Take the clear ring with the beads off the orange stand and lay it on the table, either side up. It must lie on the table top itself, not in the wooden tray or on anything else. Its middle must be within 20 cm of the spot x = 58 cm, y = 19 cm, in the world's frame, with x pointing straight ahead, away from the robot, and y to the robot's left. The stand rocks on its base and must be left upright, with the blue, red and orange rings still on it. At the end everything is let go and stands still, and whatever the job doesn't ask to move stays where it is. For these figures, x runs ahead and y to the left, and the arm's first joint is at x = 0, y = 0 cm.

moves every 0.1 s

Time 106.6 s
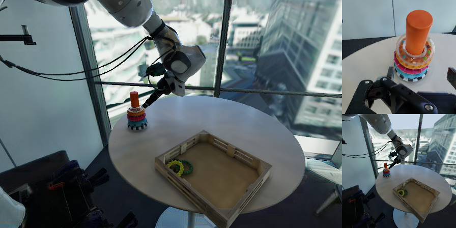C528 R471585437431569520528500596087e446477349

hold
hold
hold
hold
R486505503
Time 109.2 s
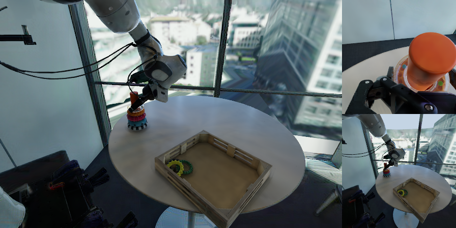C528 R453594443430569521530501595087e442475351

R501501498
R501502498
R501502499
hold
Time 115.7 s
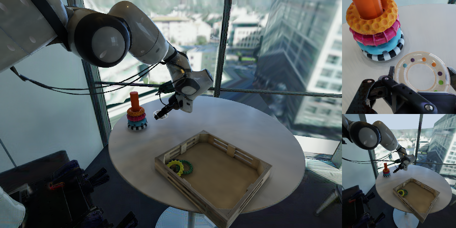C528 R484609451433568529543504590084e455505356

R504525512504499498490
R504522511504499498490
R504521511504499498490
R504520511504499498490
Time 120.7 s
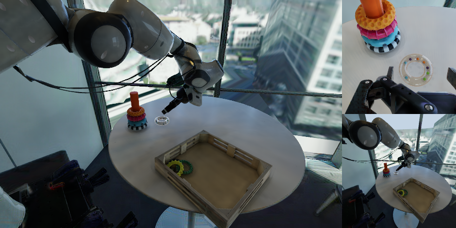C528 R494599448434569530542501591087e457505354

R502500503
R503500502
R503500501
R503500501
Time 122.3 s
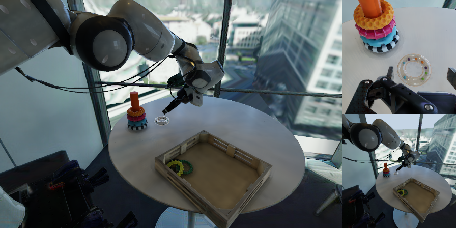C528 R495599449434568530542501591087e457507354

hold
hold
hold
hold
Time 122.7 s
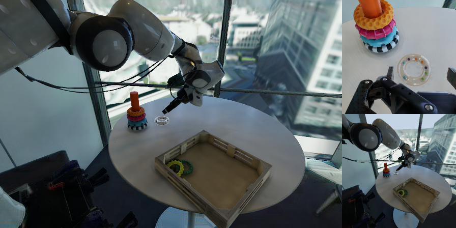C528 R495599449434568530542501591087e457507354

done
